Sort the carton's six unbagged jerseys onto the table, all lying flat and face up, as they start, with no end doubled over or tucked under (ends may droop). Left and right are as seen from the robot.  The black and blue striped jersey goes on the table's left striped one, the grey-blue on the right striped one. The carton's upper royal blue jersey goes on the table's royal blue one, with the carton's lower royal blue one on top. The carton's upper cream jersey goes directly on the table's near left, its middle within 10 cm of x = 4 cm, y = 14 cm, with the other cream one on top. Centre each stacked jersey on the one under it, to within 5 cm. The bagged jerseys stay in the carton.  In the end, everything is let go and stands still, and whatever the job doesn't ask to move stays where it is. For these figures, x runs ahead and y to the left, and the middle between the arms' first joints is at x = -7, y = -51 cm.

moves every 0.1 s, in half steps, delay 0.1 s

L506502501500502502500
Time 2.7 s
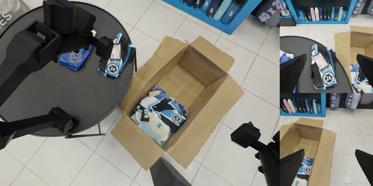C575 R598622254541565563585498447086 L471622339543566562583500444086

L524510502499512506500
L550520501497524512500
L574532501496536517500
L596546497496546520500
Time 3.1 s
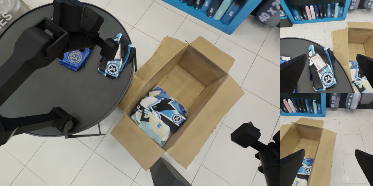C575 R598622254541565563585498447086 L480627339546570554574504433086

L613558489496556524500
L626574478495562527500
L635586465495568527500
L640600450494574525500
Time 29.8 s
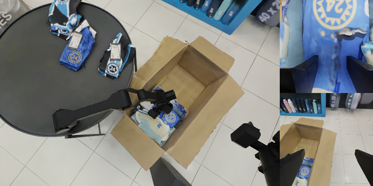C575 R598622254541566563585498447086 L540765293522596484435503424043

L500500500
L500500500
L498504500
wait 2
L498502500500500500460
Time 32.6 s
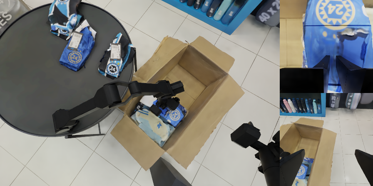C575 R598622254541566563585498447086 L541721293521597484435502424007

L500380520500494496493
L489386535500488496493
L482390546500484498493
L476402561502478498494
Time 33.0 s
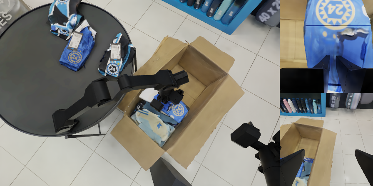C575 R598622254541566563585498447086 L539700299522596485440501420007

L473408571502474498494
L469414575500472498494
L467416578500472498494
L473424569502476498494
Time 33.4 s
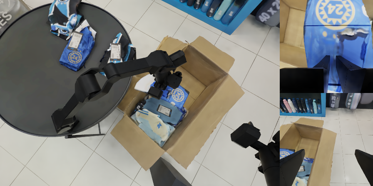C575 R598622254541566563585498447086 L533684314524597490456501410007

L476432561502478498494
L484450542502486498494
L491462529502490498494
L497480514
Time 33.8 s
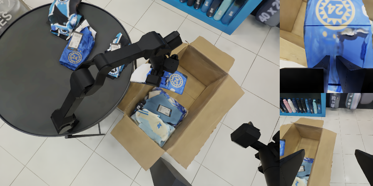C575 R598622254541566563585498447086 L529675323524597493467502406007

L500488504
L502494500
L502494500
L504492502
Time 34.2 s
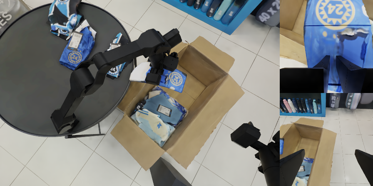C575 R598622254541566563585498447086 L528675323524597493467502406007

L504492502
L502494500
L502496500
hold
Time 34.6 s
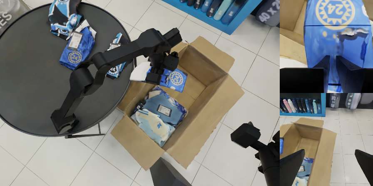C575 R598622254541566563585498447086 L529674324525597494467502406007

hold
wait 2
L493498509500496500494
L473498537500486500494
L443498574500470500494
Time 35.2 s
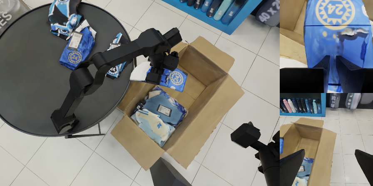C575 R598622254541566563585498447086 L528674325525597494469502405007

L412498607500454500494
L380498624500442500494
L350496633500432500494
L324496632500426500494
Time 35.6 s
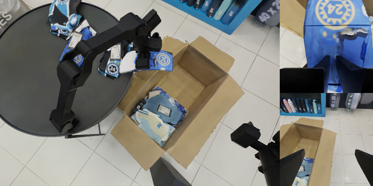C575 R598622254541566563585498447086 L505673350525597505508503400007

L303498618500420500494
L288500597500418500494
L282500574500420500494
L288502549500424500494
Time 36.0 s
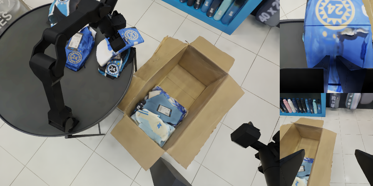C575 R598622254541566563585498447086 L464672370518597517560503420007

L302502528500428500494
L328504509500436498494
L359502498502448500494
L395502490502462500494
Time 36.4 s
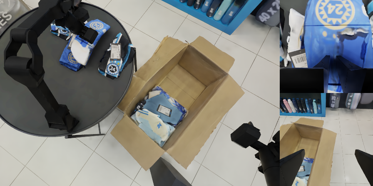C575 R598622254541566563585498447086 L432673373510597523587503451007

L437500492502478500494
L476498496500490500494
hold
hold
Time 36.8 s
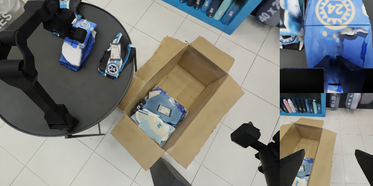C575 R598622254541566563585498447086 L421673372506597525593504464007

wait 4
L500502502
L500508500
L502510500
L502510498
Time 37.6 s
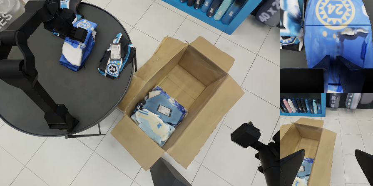C575 R598622254541566563585498447086 L421674372506597525593504464007

L500510500
L500510500
L500510500500502498494
L500510500
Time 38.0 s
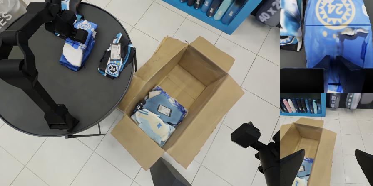C575 R598622254541566563585498447086 L421675372506597525593504464007

L500510498
L502510498
L502510500
L500510500
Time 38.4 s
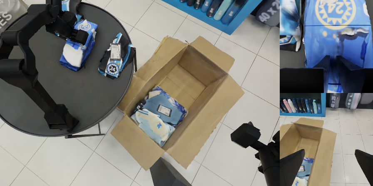C575 R598622254541566563585498447086 L421677372506597525593503464007

L500510500
L500510498
L500512498
L500510498
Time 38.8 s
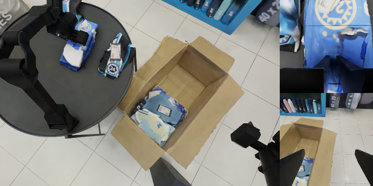C575 R598622254541566563585498447086 L421679372506597525593503464007

L500510500
L500510498
L500512498
L500510498
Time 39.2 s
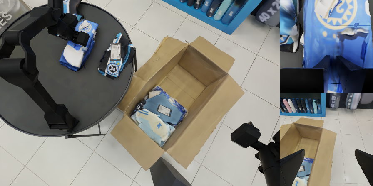C575 R598622254541566563585498447086 L421681372506597525593503464007

L500510500
L500510498
L500512498
L500500500
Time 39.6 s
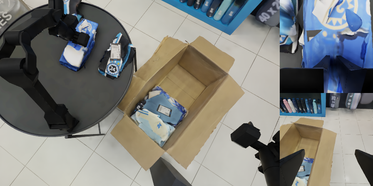C575 R598622254541566563585498447086 L421682372507596526593503464007

L500500500
hold
L498504500
L500504498
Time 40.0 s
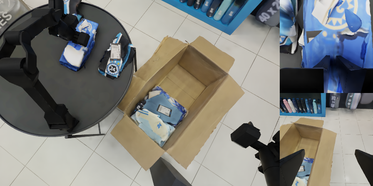C575 R598622254541566563585498447086 L422681373507596526593503464007

L500502498502500500518
L500502498502500500518
L500504498500500500516
hold
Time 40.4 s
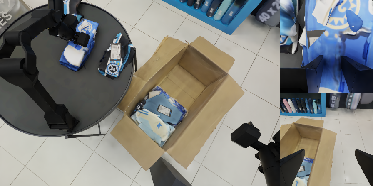C575 R598622254541566563585498447086 L421682372507596526593503464025

hold
hold
hold
L500484500
L500466500
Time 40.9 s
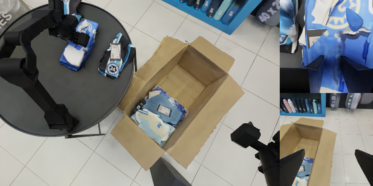C575 R598622254541566563585498447086 L421681372507596526593503464024

L500444502500500500529
L500434500500500500529
L500440502500500500540
L500454502500500500529
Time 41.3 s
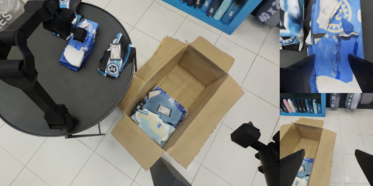C575 R598622254541566563585498447086 L421671373507596526593503464061

L500476500500500500520
L502492500
hold
hold
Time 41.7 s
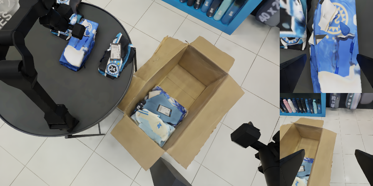C575 R598622254541566563585498447086 L421667373507597525593503464086

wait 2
R499506508498496500500
R491520529492486499500
R481542556484470498500
R468566582478456498500
R453590597474444499500
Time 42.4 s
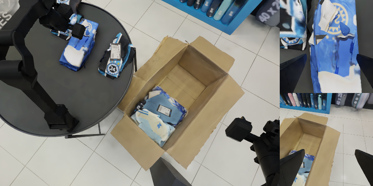C575 R594630263530572563593493463086 L421667373507596525593503464086

R436610605472434499500
R420626606470426497500
R405638598472424499500
R394644585476422500500
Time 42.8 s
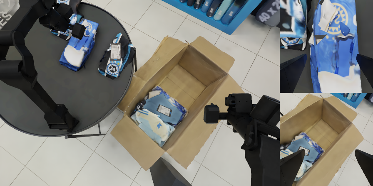C575 R579655284501584555599490514086 L421667373507596525593503464086

R388648565478424502500
R390642549482428502500
R396628530486438503500
R411610515490448505500
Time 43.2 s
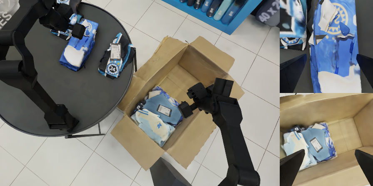C575 R557684294475590536580498560086 L421667373507596525593503464086

R434582506492462505500
R462550502496476502500
R484518500498490500500
R496502500
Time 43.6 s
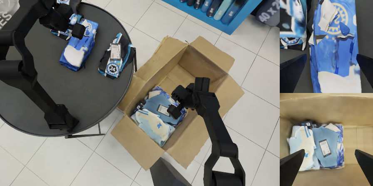C575 R548695294467590528567502574086 L421667373507596525593503464086

hold
hold
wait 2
R500510502
R499536512
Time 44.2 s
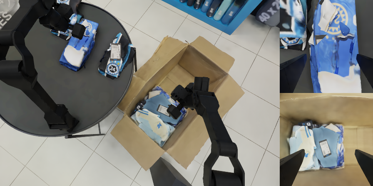C575 R548695294467590528567502574086 L421667373507596525593503464086

R499574526502502502500
R497608532
R495634533
R492650525500502502500
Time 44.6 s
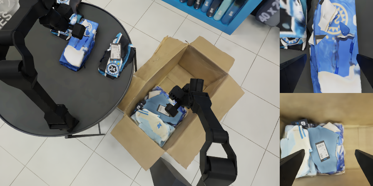C575 R547715299466590528568502574086 L421667373507596525593503464086

R491658513
R490658501502504502500
R489646489
R490626483
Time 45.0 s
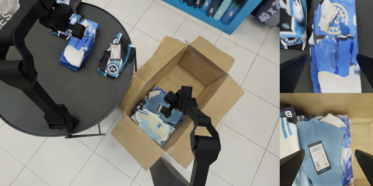C575 R546743299466589529569502572086 L421667373507596525593503464086

R492594483502502500500
R495556488
R498522496
hold
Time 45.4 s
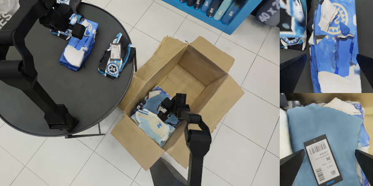C575 R544760296466589531570502572086 L421667373507596525593503464086

hold
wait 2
R502502500500500500485
R502506496498500500485
R504506496498498500494
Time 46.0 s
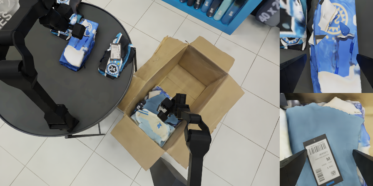C575 R544760296467589531570502572070 L421667373507596525593503464086

R501510494498498498508
R502506496
R502506496498500498485
R501508494498498500486
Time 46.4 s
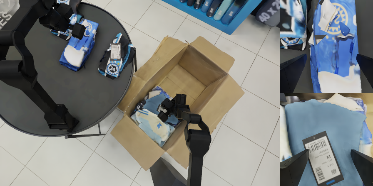C575 R545761295467590529569502572062 L421667373507596525593503464086

R503508494
R503508494498498498507
R502506498
R502506496498498498486
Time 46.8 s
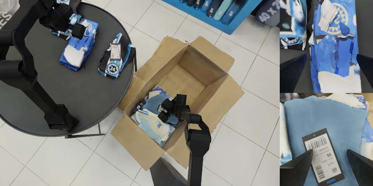C575 R545763294467590528569502573058 L421667373507596525593503464086

R501508494498500500486
R501508494498498500495
R504508496498498498506
R502506496
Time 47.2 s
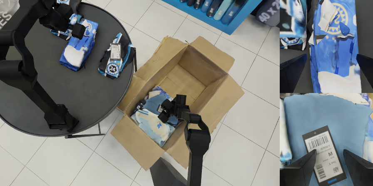C575 R546764293467591527568503573043 L421667373507596525593503464086

R500508496
R502508498
R500510500
R500508500
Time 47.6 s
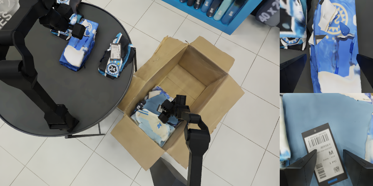C575 R546765293468591526568503573043 L421667373507596525593503464086

R500508498
R500508498
R500510500
R500508500
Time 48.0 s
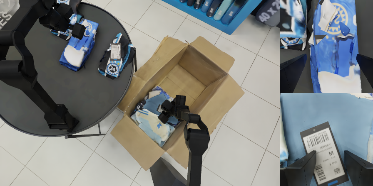C575 R546767293468591526568503573043 L421667373507596525593503464086

R500508500
R500508500
R500510500
R500508500
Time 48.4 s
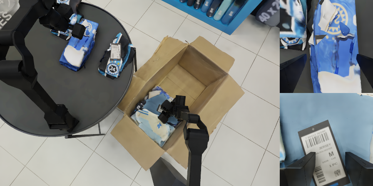C575 R546768293468591526568503573043 L421667373507596525593503464086

R500508500
R500510500
R500510498
R500500500
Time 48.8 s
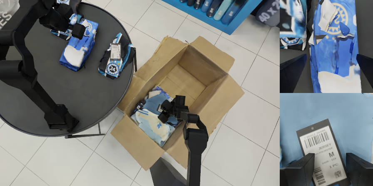C575 R546769294468591527568502573043 L421667373507596525593503464086

R500500500
hold
hold
hold
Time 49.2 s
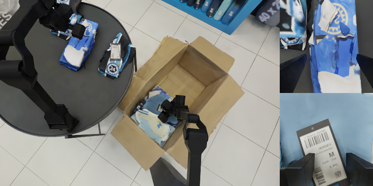C575 R546769294468591527568503573043 L421667373507596525593503464086

R500502498500500500460
R500502498500500500460
R500502496500500500470
R500502498500500500491
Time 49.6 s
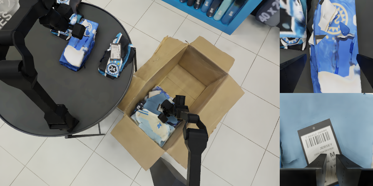C575 R546769294468591527568502574008 L421667373507596525593503464086

R500502498500500500492
R500500500500500500493
R500500498500500500493
hold
hold
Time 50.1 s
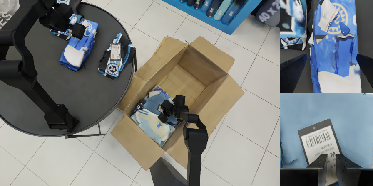C575 R546769294468591527568502574007 L421667373507596525593503464086

hold
hold
R500482500
R500464500
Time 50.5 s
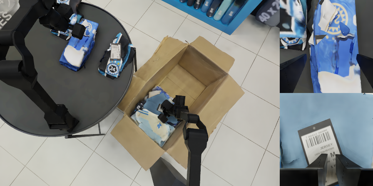C575 R546769293468591527568503574007 L421667373507596525593503464086

R500430504
R501408508
R501390508
R501384506
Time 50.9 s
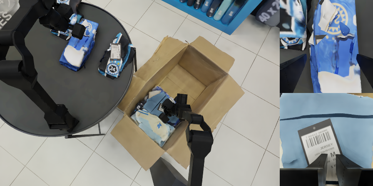C575 R546753293468591526568503573007 L421667373507596525593503464086

R501382506
R501380506
R501380506
R500382504
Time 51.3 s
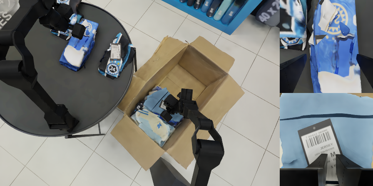C575 R546730294468591526568503573007 L421667373507596525593503464086

R497382506
R493382507
R481382512502498500493
R472384517504496500493
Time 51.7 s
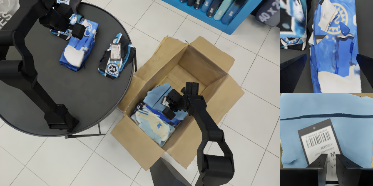C575 R545708295468591526567503574007 L421667373507596525593503464086

R458390522504494500493
R446394523504494502493
R436400526506494501493
R432404529506492501493
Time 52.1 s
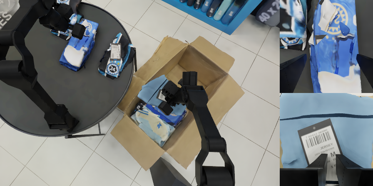C575 R535688299466591526564502577007 L421667373507596525593503464086

R440416528506492501493
R448428521504494500493
R465450515
R475462512502498500493
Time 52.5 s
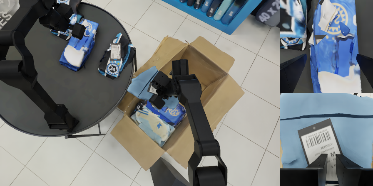C575 R524675304466590526561500580007 L421667373507596525593503464086

R487478507
R496488504
R500494504
R500494504
